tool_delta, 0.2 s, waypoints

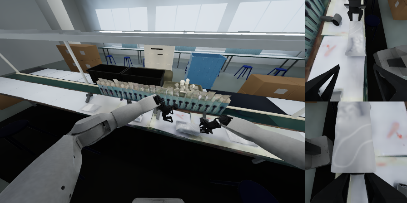R 408 667 414, -58 80 16, 26 0 97, 33. L 166 562 464, 65 75 -16, -24 -1 -97, 89. Base. Camera 724, 0 64 77, 100 -1 0

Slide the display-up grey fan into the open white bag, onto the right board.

R476506483500500500467 L499500499500500500501 B500500500
